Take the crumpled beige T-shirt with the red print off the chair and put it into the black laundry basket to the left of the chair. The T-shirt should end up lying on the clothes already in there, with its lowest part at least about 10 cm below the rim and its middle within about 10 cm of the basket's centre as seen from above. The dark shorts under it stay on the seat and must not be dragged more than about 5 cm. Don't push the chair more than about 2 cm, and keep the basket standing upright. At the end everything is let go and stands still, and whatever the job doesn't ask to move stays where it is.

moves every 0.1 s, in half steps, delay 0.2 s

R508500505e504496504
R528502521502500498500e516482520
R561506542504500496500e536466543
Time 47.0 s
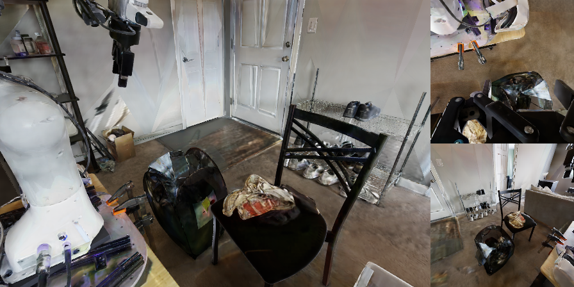C528 R426539413463593509454474585088e369472320

R599510565507498493500e560446572
R637518586507498491500e589432602
R674532600507496491500e617424631
R703552606505496488500e641426653
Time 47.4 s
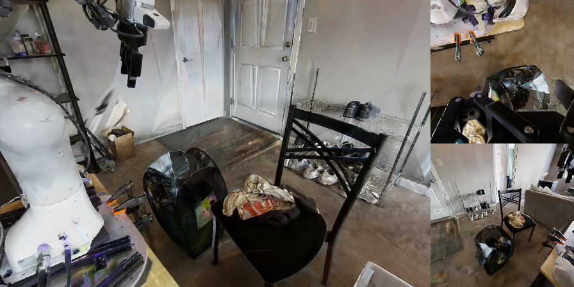C528 R435540420468594513454472584088e374468326

R723574608505494488500e662438667
R732596605503492486500e675458672
R730612595501492486500e682482667
R719622584499492486500e677504656
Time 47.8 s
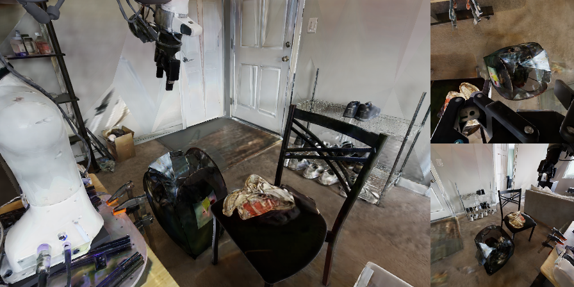C528 R463549435476595518451472583088e391460343

R701622570499492486500e664522637
R674614556499492488500e644534615
R641594541499492490500e615536589
R602562527499492492500e581530559
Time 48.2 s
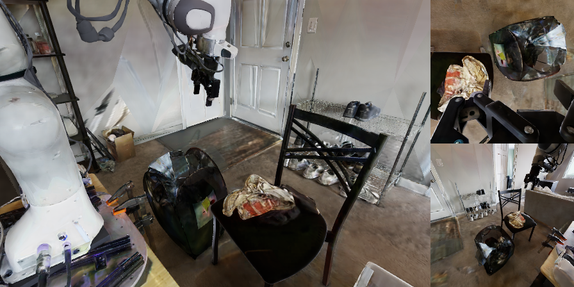C528 R491569445482597518448475582088e412460362

R565528518501494494500e547520534
R537502509500496496500
R522488506
R516486501
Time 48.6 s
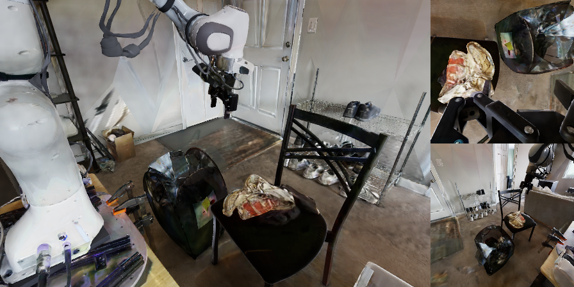C528 R501578449484597517446477581088e423463371

R512488499
R510490499
R508492497
R506496497
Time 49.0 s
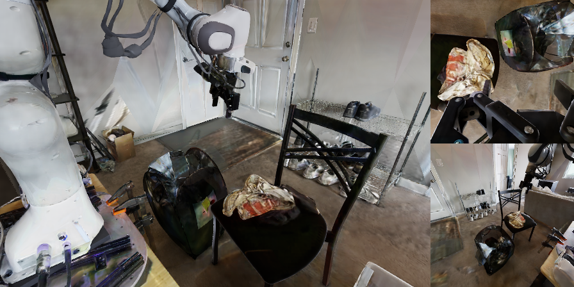C528 R503577449485597517445477580088e424464371

R502498496
hold
hold
hold
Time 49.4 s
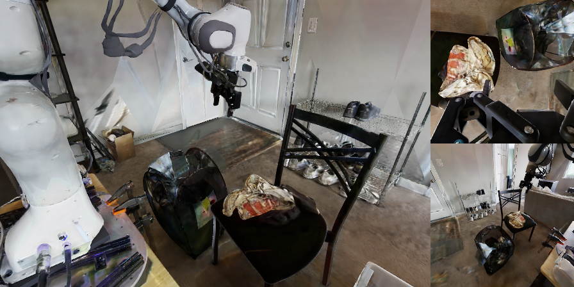C528 R504576449485597517445477580088e424464371

hold
hold
hold
hold
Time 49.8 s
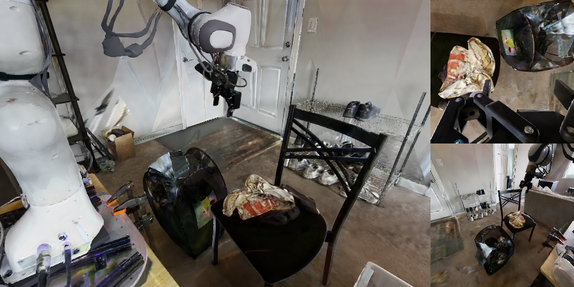C528 R503576449485597517444477580088e425464372

R506520499498500498500e509504507
R522572496494502495500e534518527
R541648492487504493500e567542554
R552732485481504488500e603572583
R541700488485504491500e588564572
R530742481483504490500e601588585
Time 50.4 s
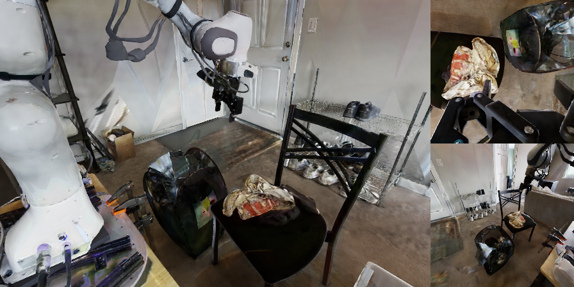C528 R507589447487598512443483581088e430468376

R517762471483504486500e603610587
R502786460483502484500e606632592
R495718471489502489500e578606569
R475706468493500491500e569610562
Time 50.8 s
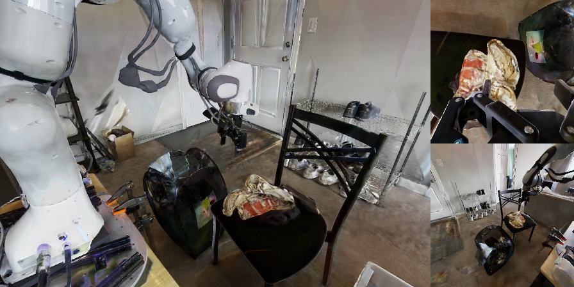C528 R511626441492600502442493581088e444481387

R472668473495500491500e552598549
R477624484497500490500e535576537
R486576495499502492500e520550524
R497534508503504494500
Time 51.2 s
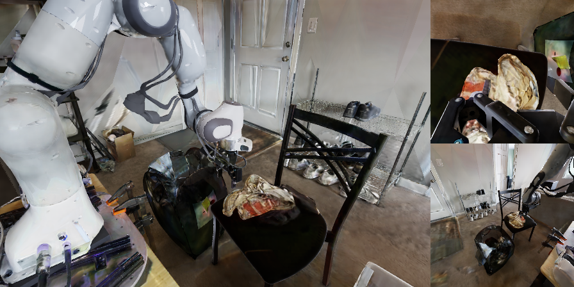C528 R506656434494600497439499580088e454495395

R505504514503504494500
R507492517505506494500
R503492514503506494500
R499494510502506496500
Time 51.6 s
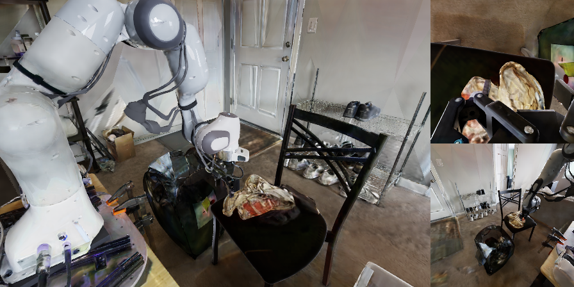C528 R505661434495600497439500579088e457501397

R497494508
R495496506
R494496503
R494496499
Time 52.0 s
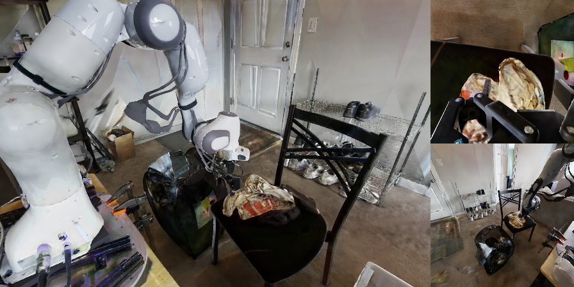C528 R506661435496600498441500581088e457501398

R494496497
R494498495
R497496494
R498496496
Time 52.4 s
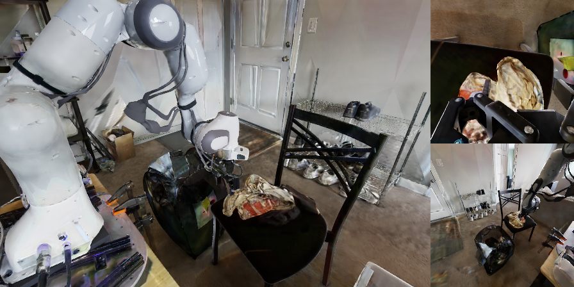C528 R505661435496600498441500581088e456500398

R500496496
R500496498
hold
hold
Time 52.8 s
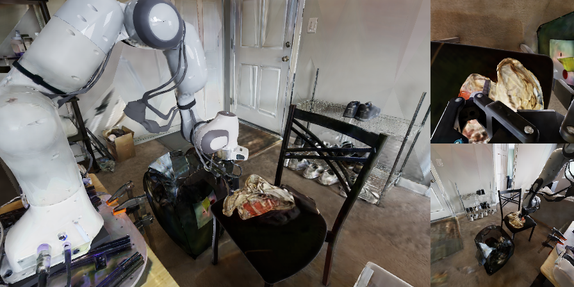C528 R505660435496600498441500581088e456500398

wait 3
R500532498500498498500
R500562496502498496500
R500582496
R498604496502498496500
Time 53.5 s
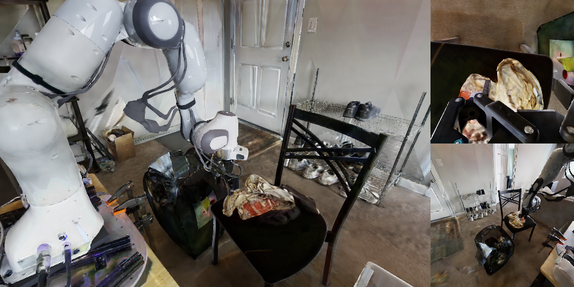C528 R505661435497600498441500581088e457501398

R502616500502498496500
R510612505505498494500
R513614509505498494500
R513612511505498494500
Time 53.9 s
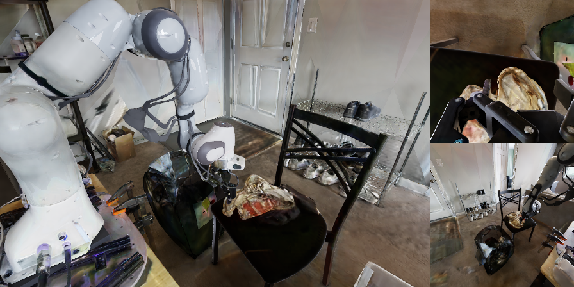C528 R502673432498600499441500581088e460509400

R513596511504498496500
R515590513504498496500
R515580513505498494500
R517566514504498496500
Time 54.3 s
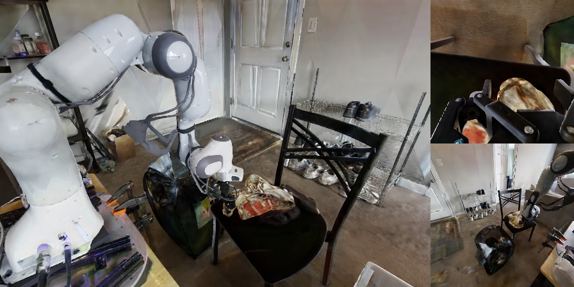C528 R502685432500600500441500580088e462520403

R519558516
R520552518
R522546520
R519540516
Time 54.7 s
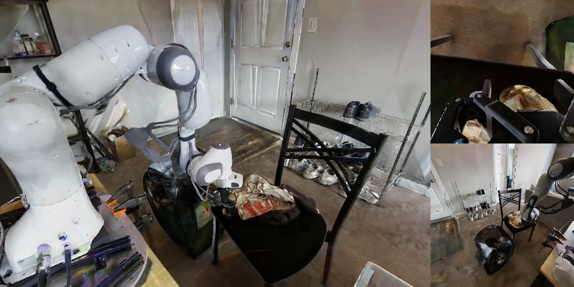C528 R503692433502600501440500580088e463527403

R519534516
R519530516
R521528516
R521528516
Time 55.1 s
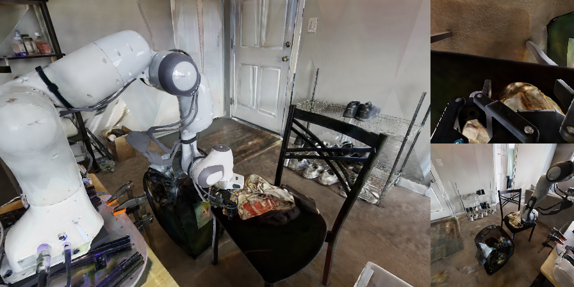C528 R505694434503600501440500580088e464529404

R521526516
R519526516502498500460
R517524516502498500460
R513524513502498500460
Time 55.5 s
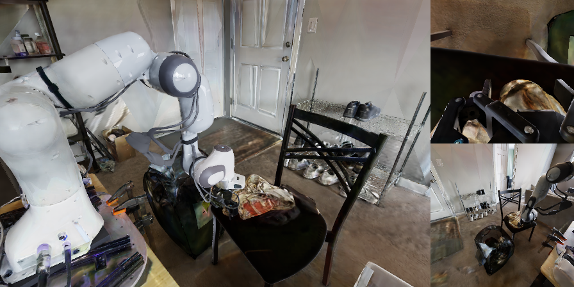C528 R507694435503600501441501580081e464530404

R507526517502498502460
R503530512502498502460
R506532505500500502460
R508534503500500502460
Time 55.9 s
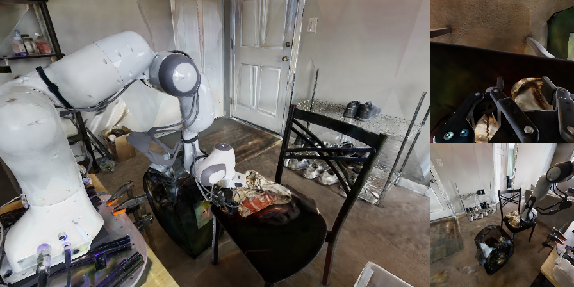C528 R507693436503600502440500580054e464529404

R508534503500500502460
R508534503500500502460
R508534503
R508534503
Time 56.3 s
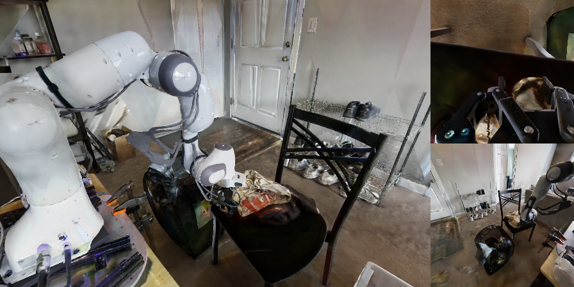C528 R507693437503600502440500580053e464528404

R508534503
R508534503
R508534503
R508534503
R508534501
R508534501
R508534501
R508534501
R508534501
R508534501
R508534501
R508534501
R508534501
R508534501
R508534501
R506510501
R502486498
R498460496
R495434493
R493400493
R489374491
R489352491
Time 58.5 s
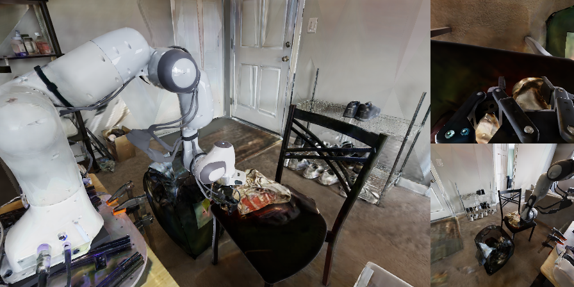C528 R507688437503600502440500580053e463523403

R489340489
R493334491
R497334492
R504338496
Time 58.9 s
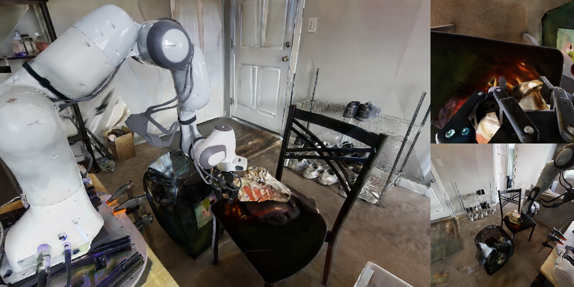C528 R508668438504600503440500580051e459507400

R512342501
R524346506
R531350513
R539354517
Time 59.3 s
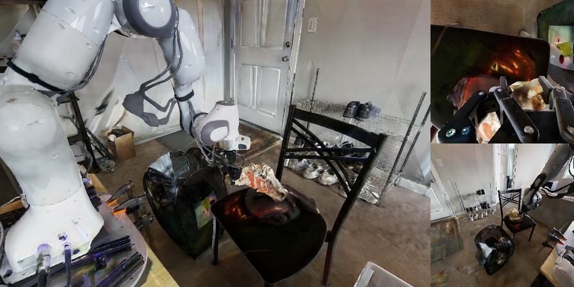C528 R512642439503600503441500580049e451490393

R546358522
R550358529
R553358533
R549358538500502500490
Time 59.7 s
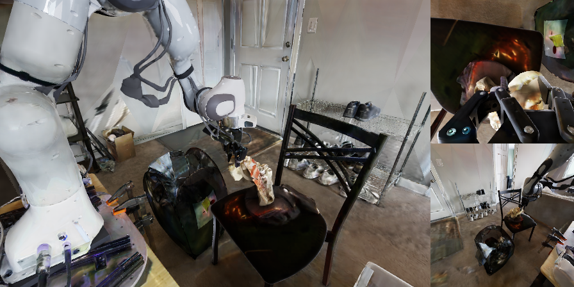C528 R517624442502600502441500581047e445481388

R542356542500506500490
R528356547498512502490
R516354550498516502490
R490366565498518502490
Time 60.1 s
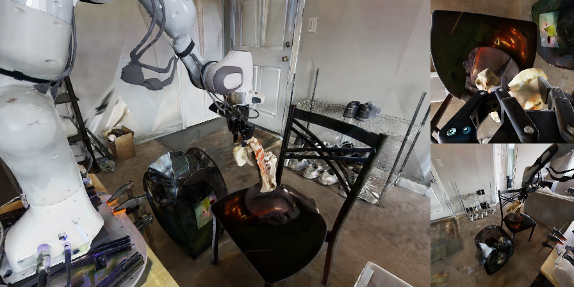C528 R522604446503600503443499582047e439475384

R469378578498518500490
R453410582498520502490
R443438581498524502490
R443460575498524504490
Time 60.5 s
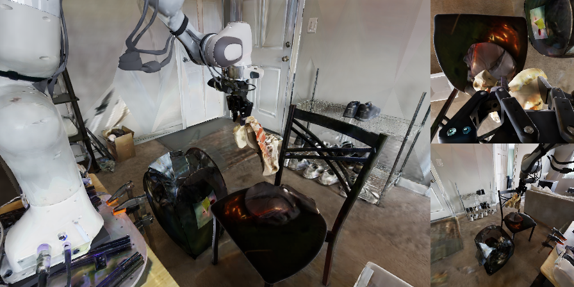C528 R518585456503600502451500587047e433471382

R443476571498524504490
R443482571500524504490
R441484573500522504490
R439486575500522504490
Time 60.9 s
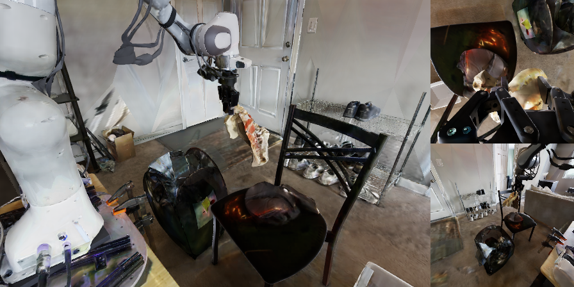C528 R507581467502600502463499593047e429470384

R437488577500520504490
R437490579500520504490
R437492579500518504490
R437494581498518504490
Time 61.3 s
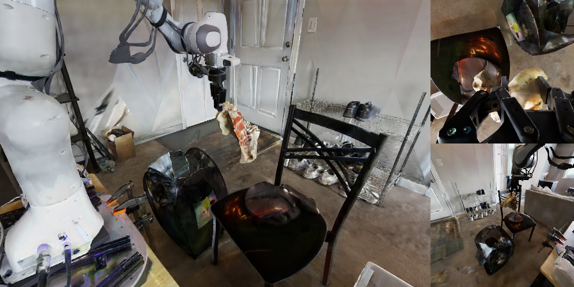C528 R496580477501600502473498596047e426470387

R439496581498518504490
R440498583498518504490
R440500585497518506490
R442500585497518506490
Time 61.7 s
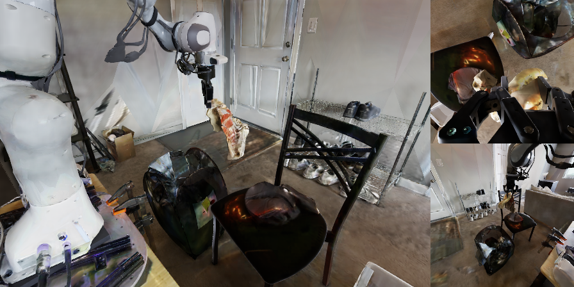C528 R485579486500600502482498598047e424471390

R440500587497520506490
R440500589500520504490
R438500589500520504490
R436500589499518506490
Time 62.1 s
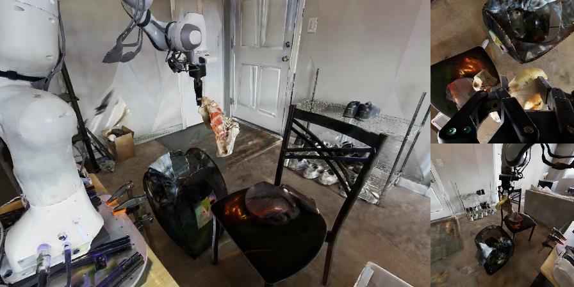C528 R475579496499600502491498600047e423473394

R436500587497518506490
R436502587497518506490
R436502589497520506490
R434502588499520506490
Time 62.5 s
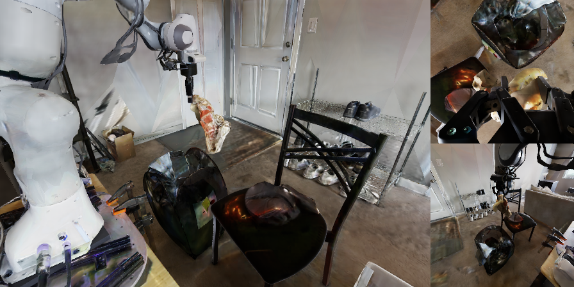C528 R464579506498600503501497600047e421475399

R438502585499518506490
R456502568497514506490
R462502561497512506490
R469502555497510506490
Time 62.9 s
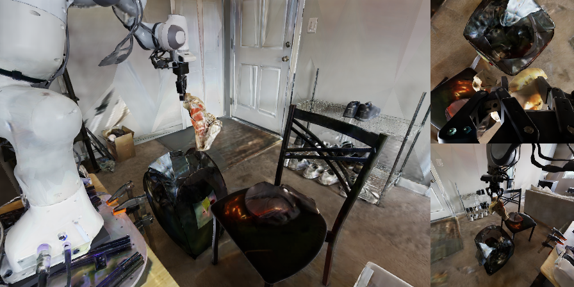C528 R455579514497600503508497600047e420478403

R471502552499510506490
R472502548499508506490
R474502544499506506490
R477502538497506506490
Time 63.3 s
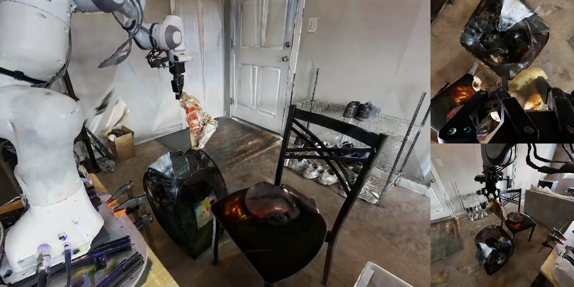C528 R451579519497600503513497599047e419480406

R479502536497504506490
R481502534497504506490
R481502534500504504490
R481502532500504504490
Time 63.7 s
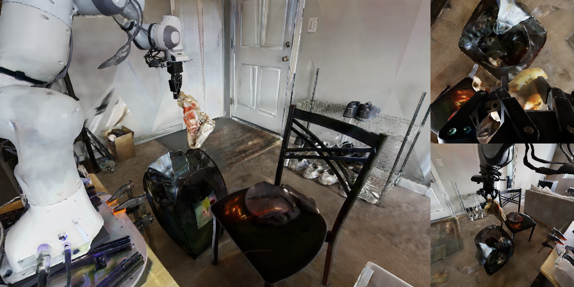C528 R449579522497600503515498599047e418482408

R485502529500504504490
R490502525
R494502522
R496502520
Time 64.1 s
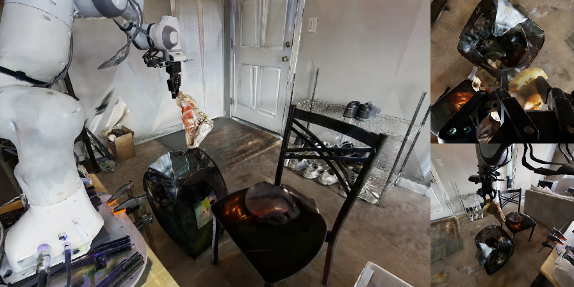C528 R447579523497600503517497599047e418483409

R496502518
R496500518
R497498516
R497496512
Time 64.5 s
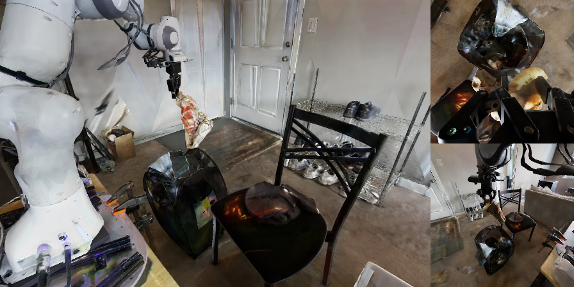C528 R447580524496600503517498598047e418484410

R497494506
R500496502
R500496498
R500498496
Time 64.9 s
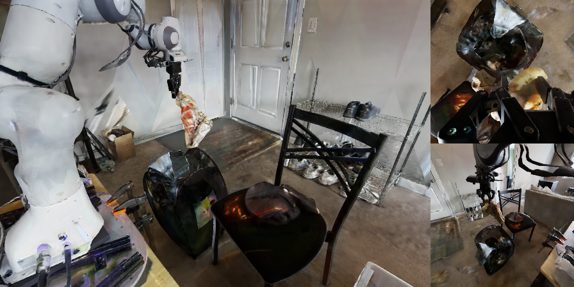C528 R446580526496600503517498598047e418485411

R500500496
R501500494
R500500496
R498500496
R498500496
R498500496
R498500496
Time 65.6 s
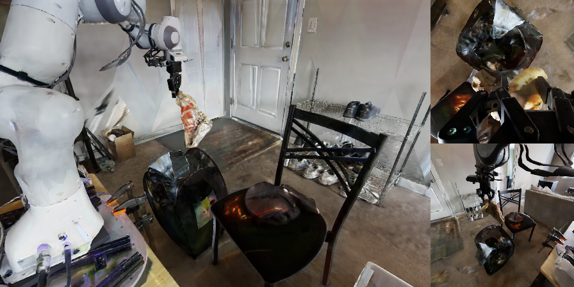C528 R446580526495600503518498598047e419485411

R500500496
R500500496
R499512492499488510490
R497526490498478518490
R499536488500468526490
R503544490499464530490
R503548494499462530490
R502548502501462530490
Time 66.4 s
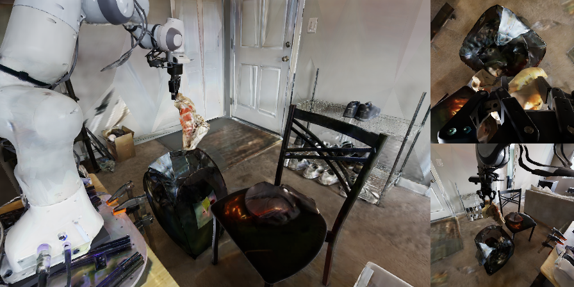C528 R445583523484599501506500600047e422487411

R501546510501460532490
R499546512501460532490
R501562512501466528490
R503574514504472522490
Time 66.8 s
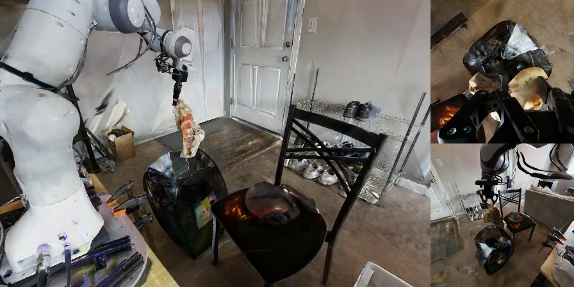C528 R445590520469595495487501599047e428492413

R505570514505478516490
R503566514503484512490
R503556514501488508490
R503546514502492504490
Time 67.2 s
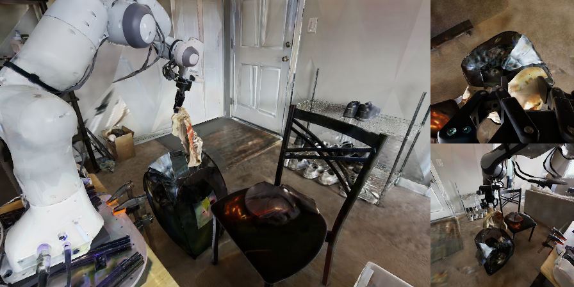C528 R445601519460591491475499597047e433500417

R503538514502494504490
R503532512
R505528512
R505526512504496502490
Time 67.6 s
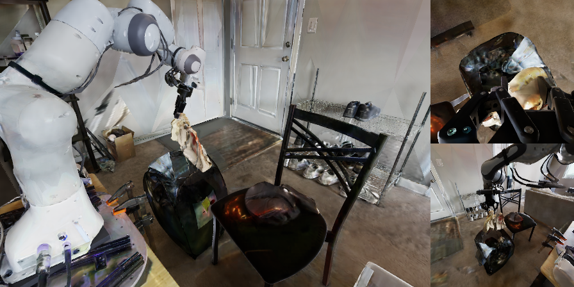C528 R444606519459591490473498596047e434504418

R505530510
R505536510
R505540510
R505538510
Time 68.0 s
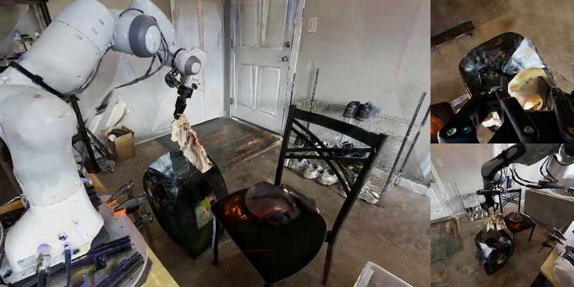C528 R444606519459590490472498596047e434504419

R507536513
R509534513
R509534513
R509532513
